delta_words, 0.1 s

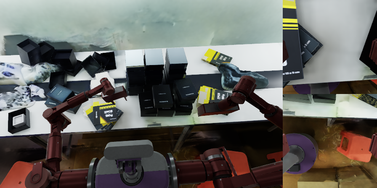R 360 801 430, 1 95 30, 100 -4 9, 92. L -169 1066 680, 20 97 14, 95 -23 21, 92. Camera 1202, 0 82 57, 100 0 0

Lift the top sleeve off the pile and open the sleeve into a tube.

R right 0 tipaway 0 L right 25 down 41 away 21 tipnear 3 ccw 5 tipright 3
